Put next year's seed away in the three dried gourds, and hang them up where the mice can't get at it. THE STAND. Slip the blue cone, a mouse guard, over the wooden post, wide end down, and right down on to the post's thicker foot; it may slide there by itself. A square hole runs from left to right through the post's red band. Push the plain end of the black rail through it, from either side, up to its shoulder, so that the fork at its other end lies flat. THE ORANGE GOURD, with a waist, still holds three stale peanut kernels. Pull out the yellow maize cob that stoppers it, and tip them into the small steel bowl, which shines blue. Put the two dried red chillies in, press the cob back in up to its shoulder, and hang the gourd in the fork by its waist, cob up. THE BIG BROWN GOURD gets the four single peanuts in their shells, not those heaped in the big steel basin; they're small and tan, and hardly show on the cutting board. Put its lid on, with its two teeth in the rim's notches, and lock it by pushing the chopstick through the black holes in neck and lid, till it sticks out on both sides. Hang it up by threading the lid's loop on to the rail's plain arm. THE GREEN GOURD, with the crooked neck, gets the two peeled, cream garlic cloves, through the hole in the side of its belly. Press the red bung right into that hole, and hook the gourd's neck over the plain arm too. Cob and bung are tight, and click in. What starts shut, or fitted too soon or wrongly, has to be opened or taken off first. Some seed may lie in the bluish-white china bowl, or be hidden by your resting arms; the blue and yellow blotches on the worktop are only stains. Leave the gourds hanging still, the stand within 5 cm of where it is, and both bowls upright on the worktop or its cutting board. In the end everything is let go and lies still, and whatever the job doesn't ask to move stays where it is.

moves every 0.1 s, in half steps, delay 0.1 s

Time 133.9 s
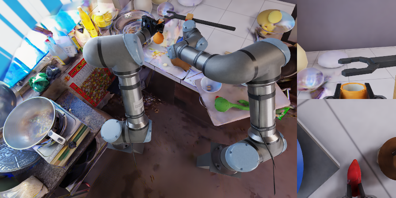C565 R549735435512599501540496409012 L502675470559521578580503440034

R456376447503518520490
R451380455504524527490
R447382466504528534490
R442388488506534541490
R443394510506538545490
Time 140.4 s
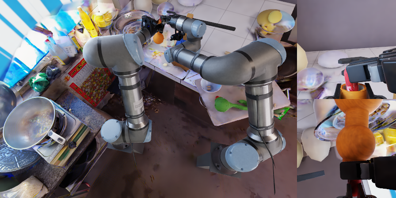C565 R500667469440529575420477445011 L502675470559521578580503440034

R500504500498500499517
R500502500498500499517
R507454492500500500526
R515406482500500500519
R515400482502500501519
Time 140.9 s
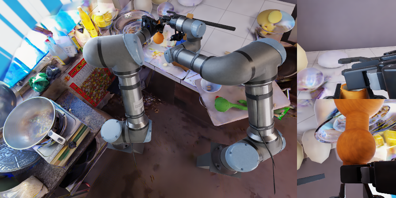C565 R500666468440530575420477445028 L502675470559521578580503440034

R512412485502500501518
R510442491502500501505
R506464496
R505478498
R504486500
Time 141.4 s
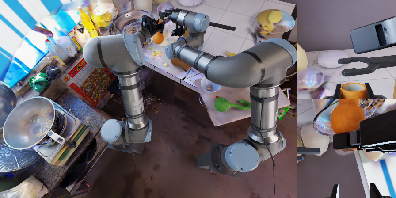C565 R501656466440530575420477445046 L502675470559521578580503440034

R502488501
R502490501
R502492501
R502494501
hold
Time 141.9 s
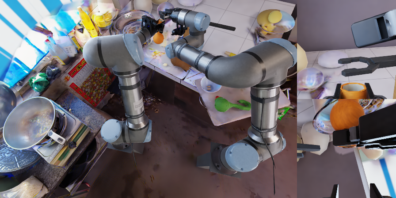C565 R501655466440529575420477445046 L502675470559521578580503440034

hold
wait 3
R507506498496502500500
R533516493487506506500
R570534484474512511500
R617558470460520521500
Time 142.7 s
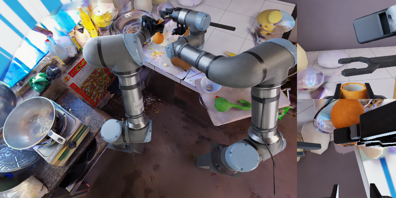C565 R504655466441530575419474447046 L502675470559521578580503440034

R658578452444530528500
R697598430432538536500
R723612406421546542500
R677592421438538534500
R685598400434544539500
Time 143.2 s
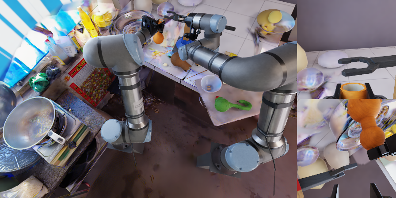C565 R527666459447542573419451470046 L502675470559521578580503440034

R689604383430550542500
R701614357424556548500
R658592381441546537500
R653592371440548539500
R640588366442548538500
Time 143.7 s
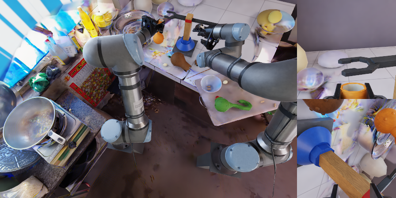C565 R555681442454557568429430510046 L502675470559521578580503440034

R633586363445548537500
R615578371450544534500
R585562396460536525500
R555542429474524518500
R532526457483514511500
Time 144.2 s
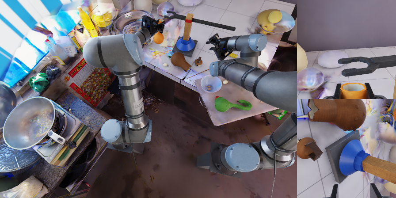C565 R573692424458566562448426543046 L502675470559521578580503440034

R516516476492508505500
R507510488495504502500
R503506493
R502504494
R501504496
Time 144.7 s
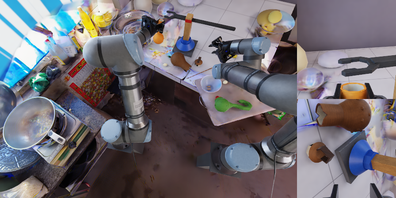C565 R576694420458568561453427549046 L502675470559521578580503440034

hold
hold
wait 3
R506504507497502503500
R525518518487512510500
R556540537473528520500
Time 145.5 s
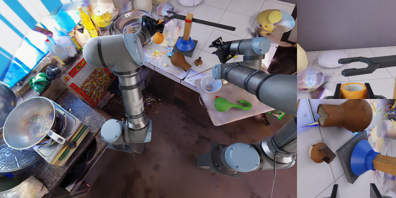C565 R577695420459569560454428551046 L502675470559521578580503440034

R592564555455546532500
R630590570440564543500
R666612575428580553500
R693628573419592561500
R713638564415600566500
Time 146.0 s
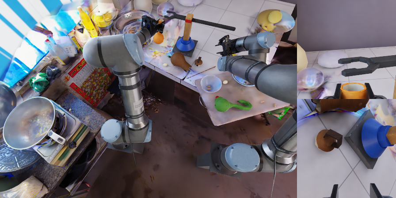C565 R594707429461576552487440579046 L502675470559521578580503440034

R668608544433580551500
R673608531436580550500
R669606518436580548500
R668604509438580549500
R653596504442572544500
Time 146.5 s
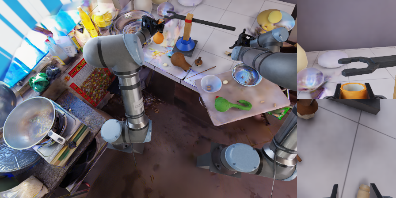C565 R621724435459582540538476589046 L502675470559521578580503440034

R620576500457558535500
R581550497470538523500
R548530497482522514500
R524516499491512507500
R511508500496506505500
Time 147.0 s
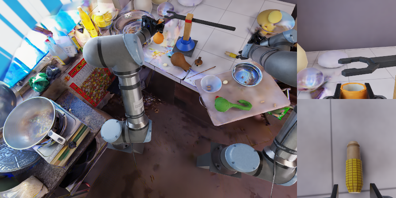C565 R635733434456583535560498580046 L502675470559521578580503440034

R506504502
R502502501
hold
hold
hold
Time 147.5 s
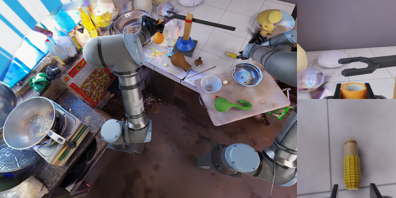C565 R636734434455583535562500579046 L502675470559521578580503440034

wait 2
R491504507499498497500
R482508514
R473512520498498495500
R468520522
R468524522
R474526518
R479524515
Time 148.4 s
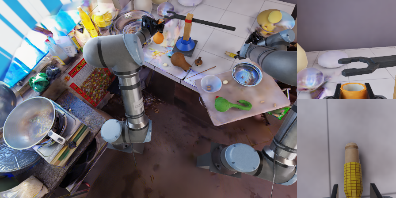C565 R633736437457584534561500579046 L502675470559521578580503440034

R484522513
R487520510
R491514507
R494510504
R495506502
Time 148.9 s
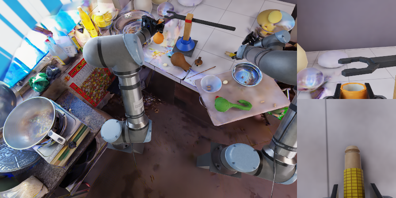C565 R630739439457584533561500579046 L502675470559521578580503440034

R497502501
R497502501500498500460
R500500500500498500460
R500500500500498500460
hold
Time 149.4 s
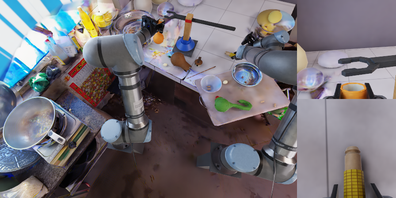C565 R630739439457584533561500580039 L502675470559521578580503440034

R495452496501496498468
R488404493504494495472
R473360485511484489472
R462332477515476482472
R466366478514478486490
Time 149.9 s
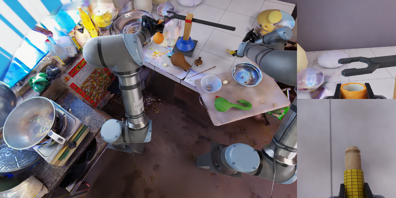C565 R628728438458584533557496582028 L502675470559521578580503440034

R461360474515474482490
R456356470518472481490
R450340468521468478490
R445326464522464476490
R458364471518472481490
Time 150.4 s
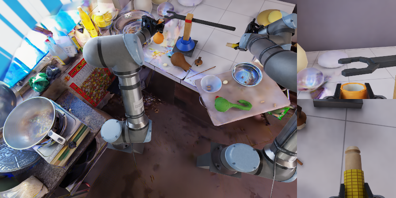C565 R621706434461585535543483589028 L502675470559521578580503440034

R456360470518472481490
R454356469519470479490
R448342467519468478490
R444328463523464475490
R455364472518472481490
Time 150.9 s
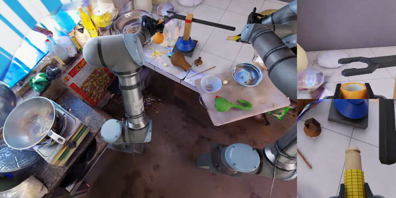C565 R615686430464586537527472592028 L502675470559521578580503440034

R455358472519470479490
R453352471519470479490
R464380477515476484490
R473408481511482487490
R484444487507490492490
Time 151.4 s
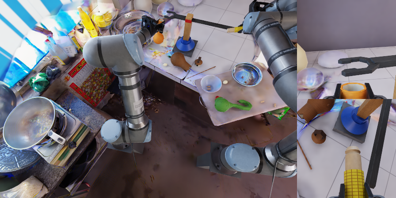C565 R607664426467586540508461592028 L502675470559521578580503440034

R492468493506494496490
R497482497
R499490497
R500494500
R500496500
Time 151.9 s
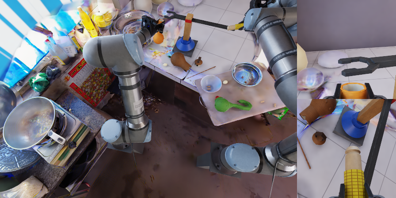C565 R606660425467585540505459591028 L502675470559521578580503440034

hold
hold
hold
R494500504501498498490
R481498521505490493490
R457496544512476485490
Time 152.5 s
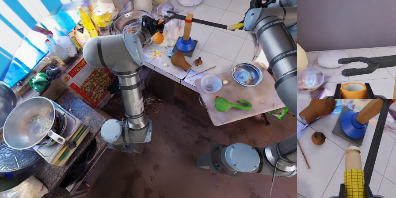C565 R606660425467585541504458591028 L502675470559521578580503440034

R429494573520460476490
R396494603530444467490
R361492626538428457490
R327488643545416451490
R292486653551408445490
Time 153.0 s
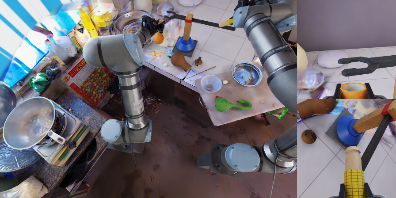C565 R594659437469584544478449583028 L502675470559521578580503440034

R331490619541426456490
R309488617544424453490
R288488615547420450490
R254486615554412444490
R300488590543430455490
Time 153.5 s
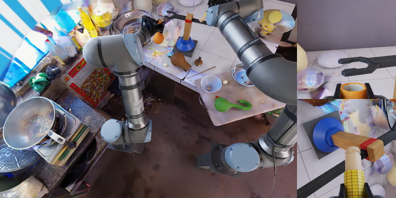C565 R562656458470580552431444546028 L502675470559521578580503440034

R284488581546428453490
R275488571546430453490
R261486564549428452490
R258486554550430453490
R274488541546438458490
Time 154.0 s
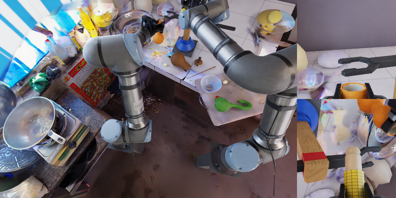C565 R532654468468575558410457506028 L502675470559521578580503440034

R309490529539448466490
R355494519529462475490
R406498511517476483490
R446500507511486489490
R473502504505494493490
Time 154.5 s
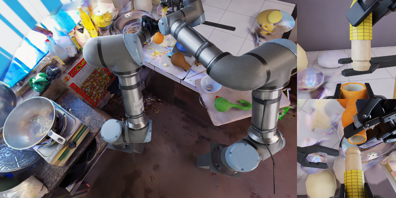C565 R505652472464569563407474476028 L502675470559521578580503440034

R488502504
R495502502
R497504503
R497504501
R499504502
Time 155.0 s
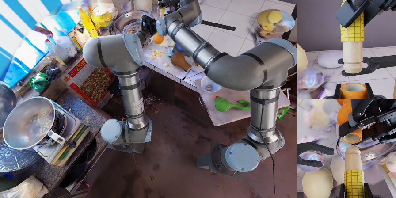C565 R503652473465568564406476474028 L502675470559521578580503440034

hold
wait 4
R501506498497498503490
R500514496496498505490
R500516496494498504490
R498522495
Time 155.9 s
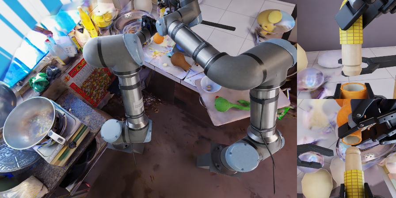C565 R503653473464569563407475474028 L502675470559521578580503440034

R498528495
R497532492
R497532492
R495532492
R494530493
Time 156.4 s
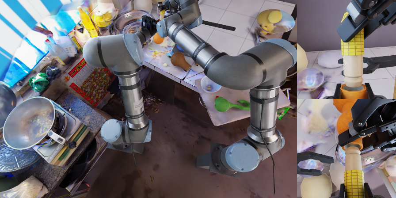C565 R502657472463569562407474474028 L502675470559521578580503440034

R492526493
R494524493
R494524493
R494522493
R496520494
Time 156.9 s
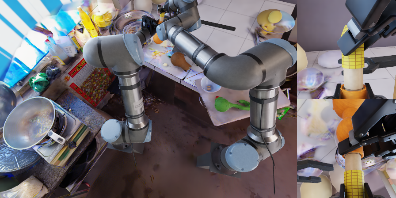C565 R502660471463569562407474474028 L502675470559521578580503440034

R496518494
R496518494
R495516496
R495514496
R495514496
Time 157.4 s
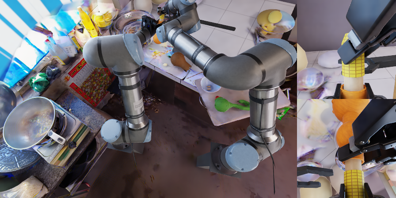C565 R501663471463569562407474474028 L502675470559521578580503440034

R497512497
R497512497
R497512497
R497512497
R497512497
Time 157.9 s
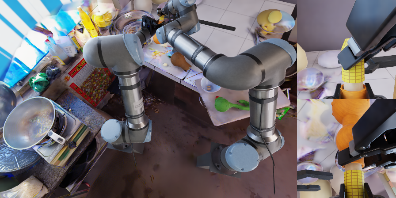C565 R501664470463569562407474474028 L502675470559521578580503440034

R497510497
R497510497
R497512497
R497510497
R497510497
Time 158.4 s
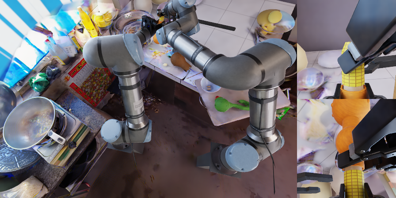C565 R501665470463569562407474474028 L502675470559521578580503440034

R499510497
R499508497
R499506497
R499506497
R498504499
R498504499
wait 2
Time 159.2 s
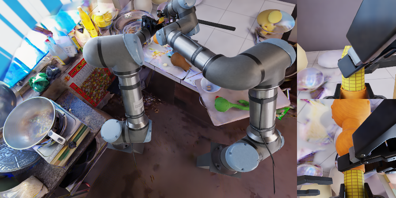C565 R500666470463569562407474474028 L502675470559521578580503440034

R498502499
R499504497
R499504497
R499504497
R499504497
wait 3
R501502498500500500519
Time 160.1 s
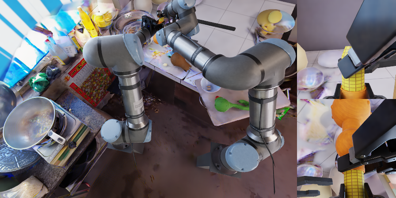C565 R500666470463569562407474474028 L502675470559521578580503440034

R501502498500500500518
R501502498500500500519
R501502498500500500518
R513474477500500500513
R526446456
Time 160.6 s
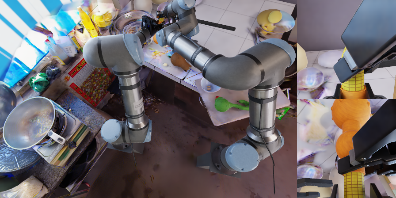C565 R500667469463570562407474474046 L502675470559521578580503440034

R533430459497510507500
R538426468492522514500
R541444484485534522500
R543462495480544529500
R543478504479550533500
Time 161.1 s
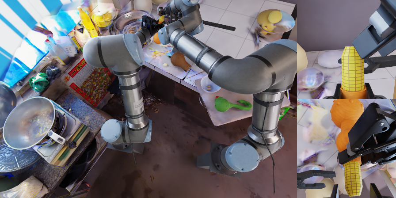C565 R505659464465570562407467484046 L502675470559521578580503440034

R544484508478552534500
R545488511478554534500
R544492513477554536500
R543492510477556536500
R543494510477556536500
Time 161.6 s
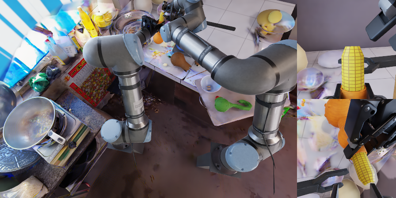C565 R511658466469572562414451514046 L502675470559521578580503440034

R542494508477556536500
R540494507477556536500
R539494504477556536500
R536494501477556536500
R535494499478556534500
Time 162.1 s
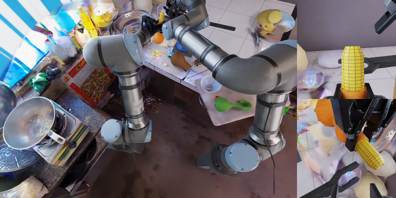C565 R516659467473574562431441541046 L502675470559521578580503440034

R534494496478554534500
R531494493478554534500
R530494490477554536500
R528494487477556536500
R527494487477556536500
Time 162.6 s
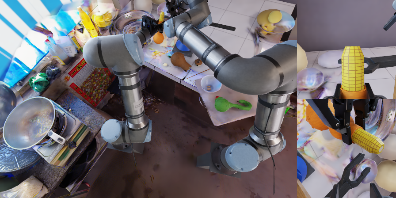C565 R521659466477577559457437565046 L502675470559521578580503440034

R527494485477556536500
R527494485477556536500
R525494484477556536500
R525494484477556536500
R524494483475554536500
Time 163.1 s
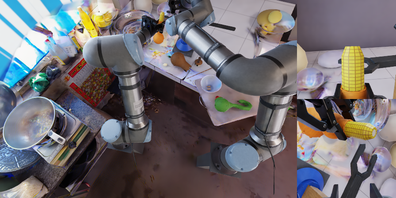C565 R525660463480581555494442581046 L502675470559521578580503440034

R524494483475554536500
R524494483477554536500
R524494483477556536500
R524494482477556536500
R524494482477556536500
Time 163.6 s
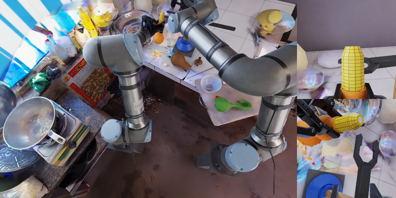C565 R528660461480583551524454585046 L502675470559521578580503440034

R526494482477556536500
R525494484477554536500
R525494484475554536500
R524496483478552534500
R518494488483542528500
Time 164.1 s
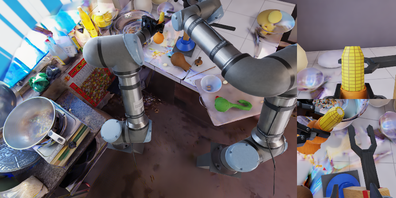C565 R531661458478586546558474577046 L502675470559521578580503440034

R518494488484540526500
R517494489484538524500
R515496489485534522500
R515496489485534522500
R515496489486532520500
